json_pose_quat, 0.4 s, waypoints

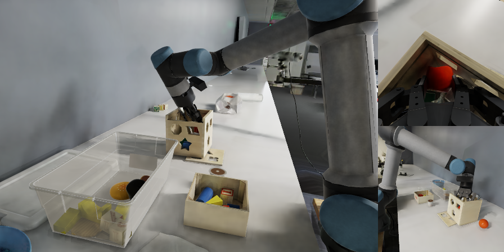R 479 -253 101, -39 -40 -83, -60 80 -10, 38. Camera 302 620 361, 23 -93 -29, -96 -26 7
{"arm": {"position": [0.479, -0.253, 0.101], "rotation": [0.259, 0.290, -0.911, 0.135], "gripper": 0.038}}

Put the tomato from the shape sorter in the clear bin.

{"arm": {"position": [0.492, -0.227, 0.186], "rotation": [0.247, 0.298, -0.913, 0.129], "gripper": 0.000}}
